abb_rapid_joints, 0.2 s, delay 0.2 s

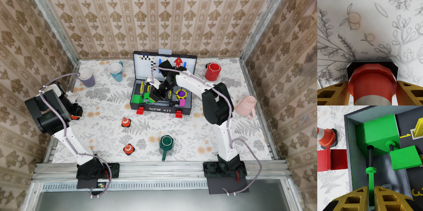R joints 30 126 102 -47 -35 -31, 364 43 92, -8 63 -77, 93 -24 -29, 5. L joints 28 113 76 -52 0 33, 302 486 17, -1 0 -100, -4 -100 0, 45. Camera -159 8 901, 51 0 -86, -1 -100 -1
T_ROB_R: MoveAbsJ [30.2,125.6,102.4,-46.8,-35.1,-30.9], vmax, fine, tool0;
T_ROB_R: g_MoveTo 4.5;
T_ROB_L: MoveAbsJ [27.7,113.2,75.6,-52.3,-0.1,33.3], vmax, fine, tool0;
T_ROB_L: g_MoveTo 45.1;

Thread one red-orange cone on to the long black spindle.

T_ROB_R: MoveAbsJ [30.7,126.5,103.1,-46.5,-35.1,-30.6], vmax, fine, tool0;
T_ROB_R: g_MoveTo 0.0;
T_ROB_L: g_MoveTo 37.0;
